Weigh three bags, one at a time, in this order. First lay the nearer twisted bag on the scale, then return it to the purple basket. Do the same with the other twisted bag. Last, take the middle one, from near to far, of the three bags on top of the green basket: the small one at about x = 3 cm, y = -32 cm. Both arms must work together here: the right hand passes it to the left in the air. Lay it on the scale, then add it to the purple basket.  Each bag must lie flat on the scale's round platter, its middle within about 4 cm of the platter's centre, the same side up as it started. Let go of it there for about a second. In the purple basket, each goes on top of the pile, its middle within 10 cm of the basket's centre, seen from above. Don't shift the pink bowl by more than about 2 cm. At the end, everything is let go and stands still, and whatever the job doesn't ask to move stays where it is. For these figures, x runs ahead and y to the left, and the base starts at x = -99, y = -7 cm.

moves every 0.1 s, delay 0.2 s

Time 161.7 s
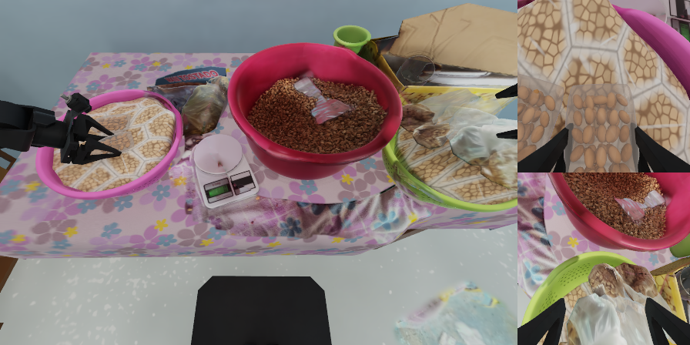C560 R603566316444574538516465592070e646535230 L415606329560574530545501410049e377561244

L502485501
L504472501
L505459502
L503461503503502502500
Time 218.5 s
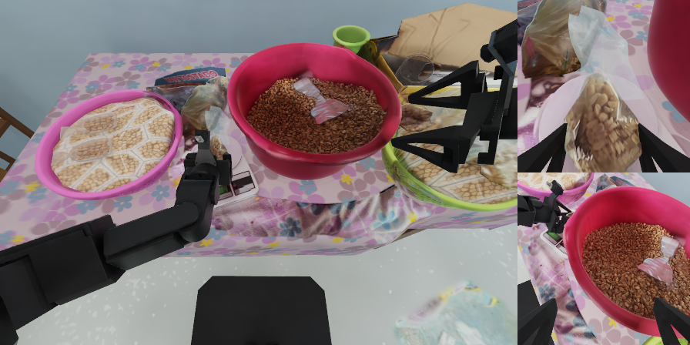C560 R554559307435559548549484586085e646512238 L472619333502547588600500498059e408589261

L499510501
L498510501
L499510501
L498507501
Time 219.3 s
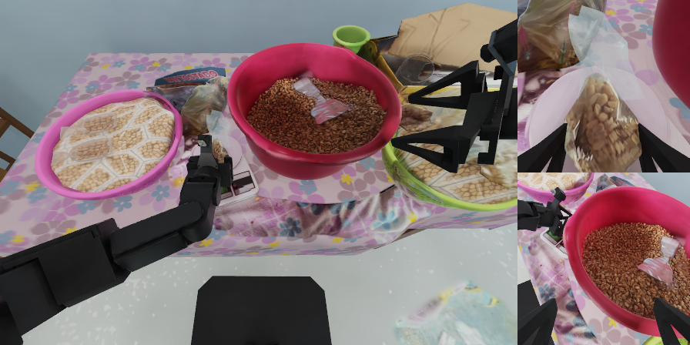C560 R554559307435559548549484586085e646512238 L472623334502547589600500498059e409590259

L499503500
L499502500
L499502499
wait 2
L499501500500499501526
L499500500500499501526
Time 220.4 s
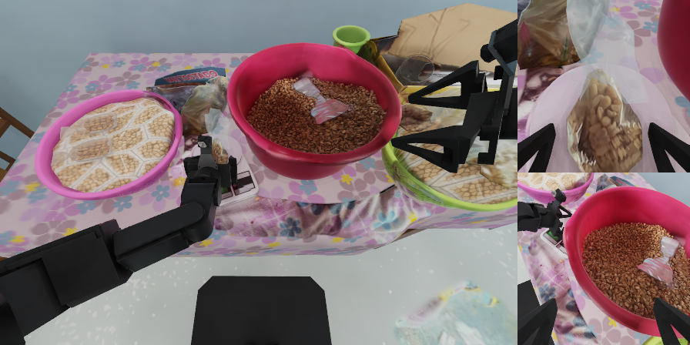C560 R554559307435559548549484586085e646512238 L471625334500547588600501500083e410591259

L502496501
L501497501497501500500
L501498502494501500500
L499497505490500500500
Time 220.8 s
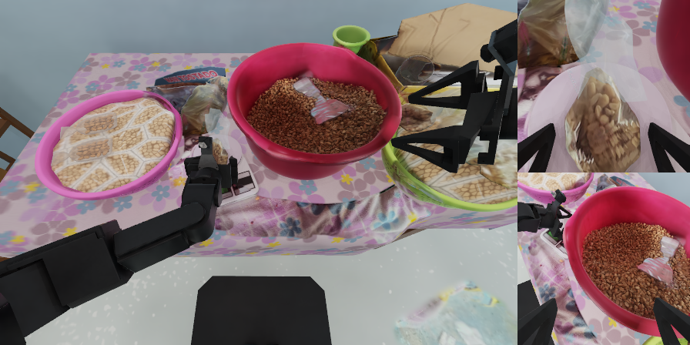C560 R554559307435559548549484586085e646512238 L472625334500548588600500500083e410591259

L500497505486500500500
L500497506486501500500
L498498505486502500500
L497499504489501501500
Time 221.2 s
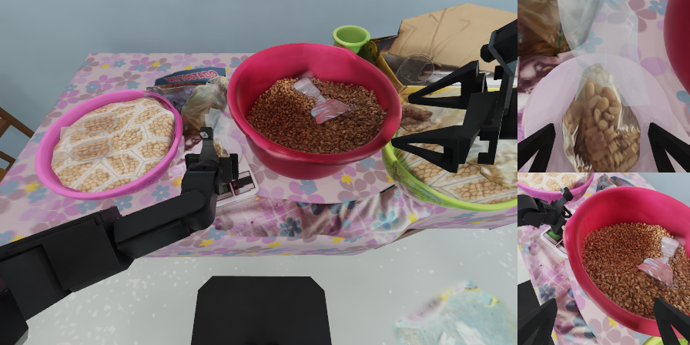C560 R554559307435559548549484586085e646512238 L472626335500564576600499501083e410587266

L497498504492501501500
L497500502496500501500
L495498504
L495500502
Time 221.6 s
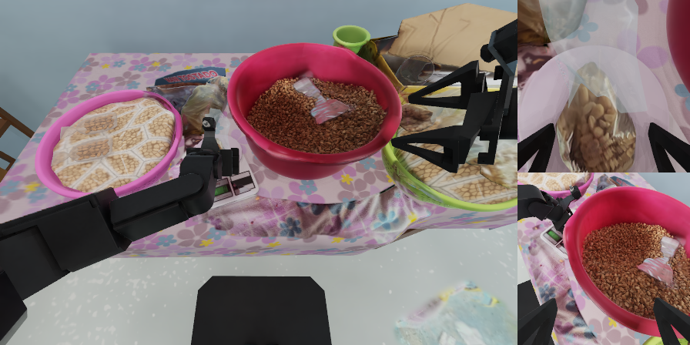C560 R554559307435559548549484586085e646512238 L473626336502573568600498499083e410583271

L495500502
L495500502
L495500502
L495499502
L496498502
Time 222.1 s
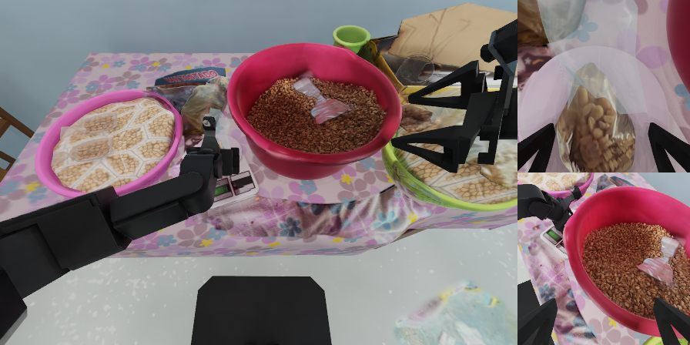C560 R554559307435559548549484586085e646512238 L473626336502574567600499499083e410583271

L498499502
hold
hold
hold
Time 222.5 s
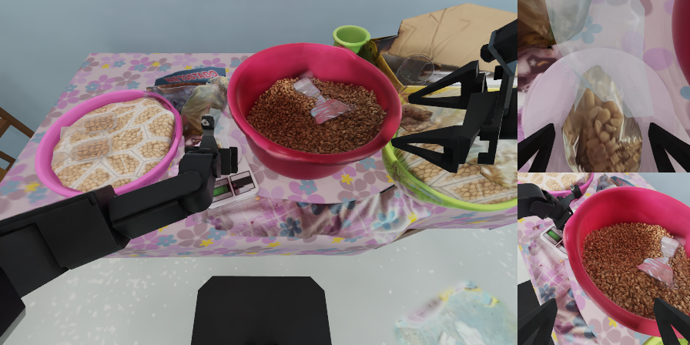C560 R554559307435559548549484586085e646512238 L472626336500574568600500499083e409582271

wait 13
L500498500500500500495
L500498500500500500495
L500498500500500500492
L500499499500500500492
L501499499500500500492
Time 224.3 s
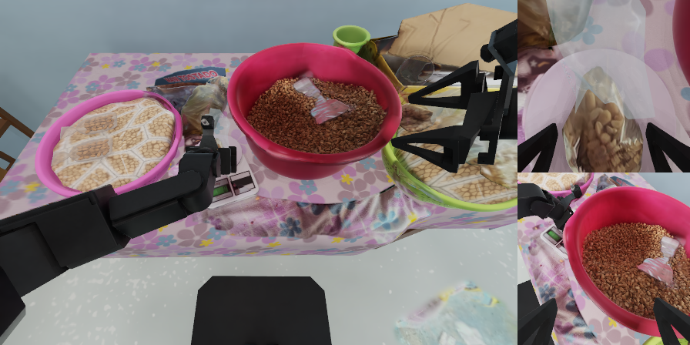C560 R554559307435559548549484586085e646512238 L472626337500574568600500500078e409582272

L501499499500500500492
L500499500500501500492
L500499500500500500492
L499499499500499500492
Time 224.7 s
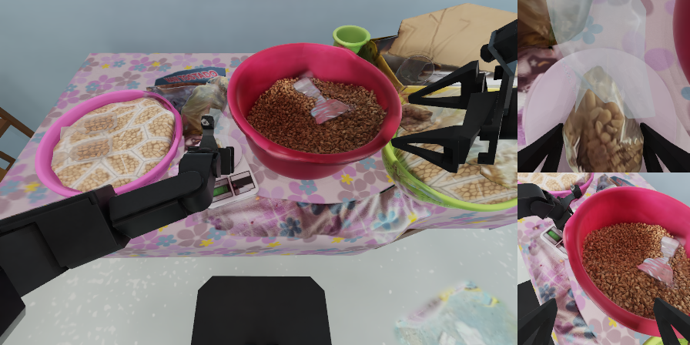C560 R554559307435559548549484586085e646512238 L472626336501574568600500499065e409582272

L500499500500500500492
L501499500500501500492
L501499500500500500492
L500498500500500500495
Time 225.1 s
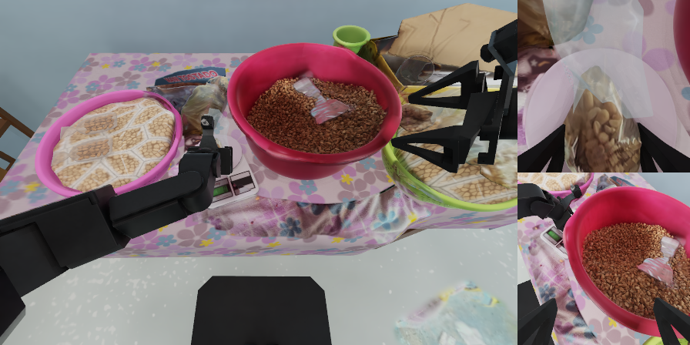C560 R554559307435559548549484586085e646512238 L472626336500574568600500500059e409582272

L500499500500500500495
L499495495502500500506
L498491491503500500500
L495482480506501499500
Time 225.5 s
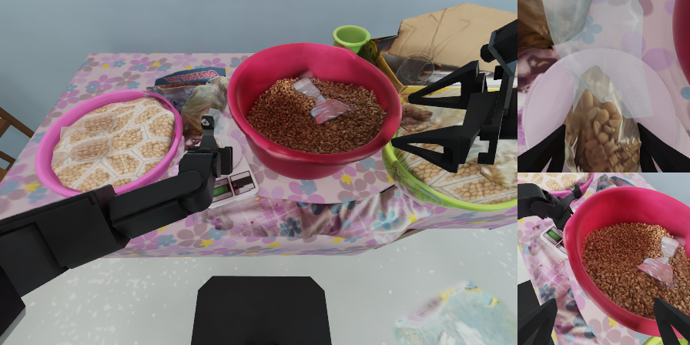C560 R554559307435559548549484586085e646512238 L471626336500574568600500500058e409582271

L493475471509502499500
L493469464506502499500
L495462465504502499500
L497450475502503498500e485482504
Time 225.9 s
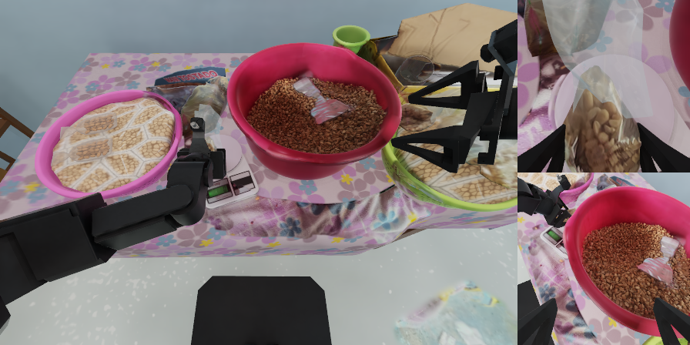C560 R554559307435559548549484586085e646512238 L467619330498567574600502502058e405581269

L497442485500503498500e486474513
L490448498498501497500
L485453507498502498500
L476468513498499499500
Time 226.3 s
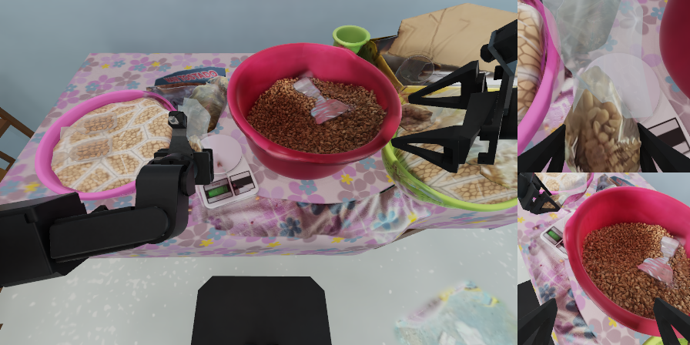C560 R554559307435559548549484586085e646512238 L464602321498568573600501501058e399574270

L473478519499498499500e480488483
L474484520500497499500e484495482
L470495518498495499500
L465500519497495501500
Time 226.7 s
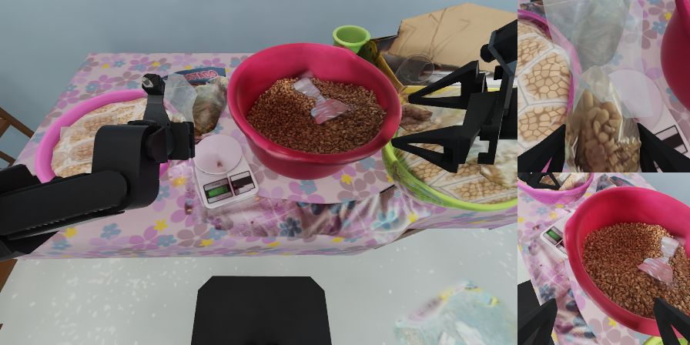C560 R554559307435559548549484586085e646512238 L457590326500571571600500499058e391564270

L461498521498493501500
L459500516499492501500
L458505509498492501500
L461507504498492501500
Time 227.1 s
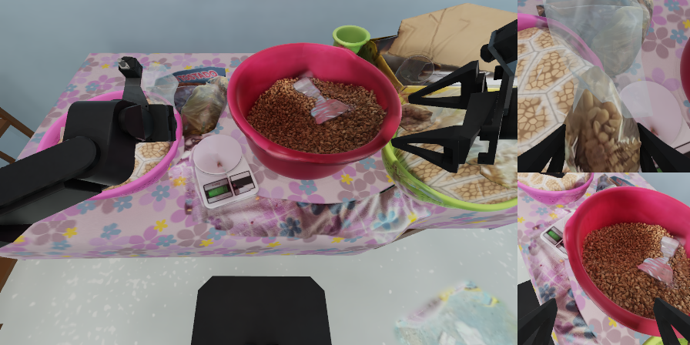C560 R554559307435559548549484586085e646512238 L446590333498573568600500503058e386561264

L463510500499492501500
L470515496499493500500
L472518493498494500500
L482510496498496500500
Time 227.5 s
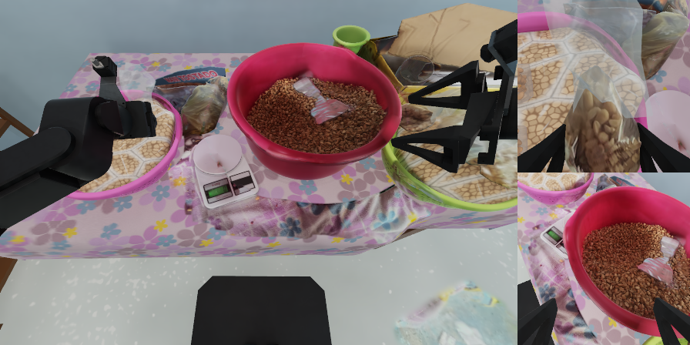C560 R554559307435559548549484586085e646512238 L433592335492574567599500512058e381559258

L486509498499496501500
L490511500e501508490
L490515498e501509489
L491514498
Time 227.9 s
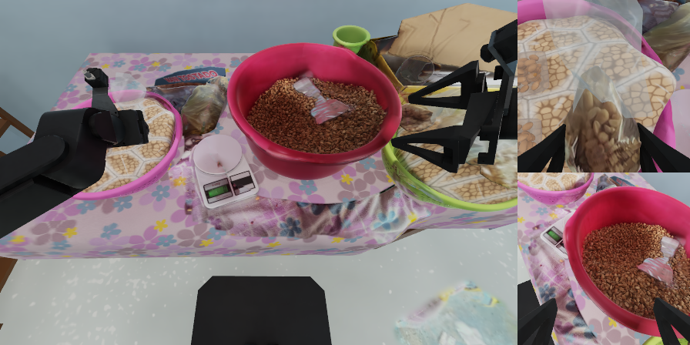C560 R554559307435559548549484586085e646512238 L427597333489574566599500516058e380561253

L495510499
L496508499
L498508499
L498509499
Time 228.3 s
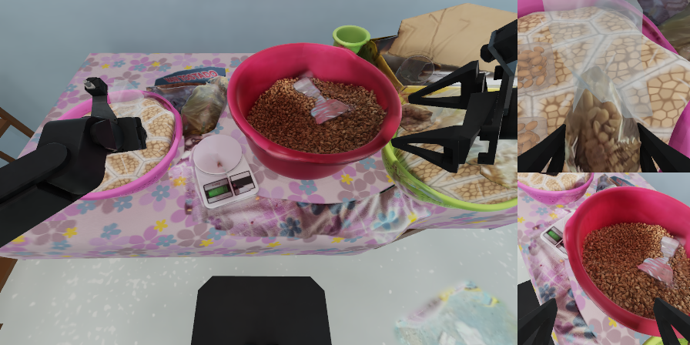C560 R554559307435559548549484586085e646512238 L425601333488574566599501516058e380562250

L499511499
L499509499
L499505499
L499503499
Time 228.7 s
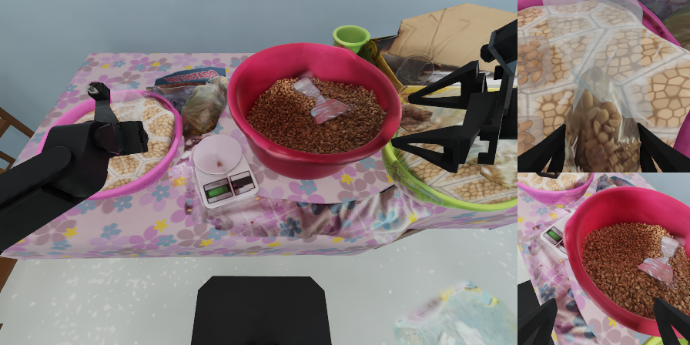C560 R554559307435559548549484586085e646512238 L425603333488574566599501516058e380563249

L499503499
L499503499
L499503499
L499502500
hold
